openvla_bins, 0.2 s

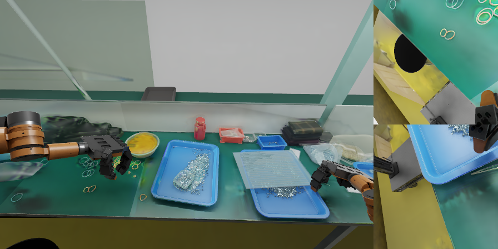R 612 289 817, -38 84 37, -84 -15 -53, 105, tips -96 -61 159, -143 -170 146, -120 -190 137, -38 -90 42, -19 -109 34. L -298 209 757, -4 97 22, 8 -21 97, 48, tips -96 74 149, -102 123 152, -77 141 150, -38 91 41, -19 109 34. Base. Camera 1553, 0 -81 -59

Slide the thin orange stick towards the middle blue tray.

129 131 123 129 121 122 177 128 129 128 128 128 128 128 128 128 128 128 128 128 128 128 128 128 128 128 128 128 80 128 128 128 128 128 128 128 128 128 128 128 128 128 128 128 128 128 128
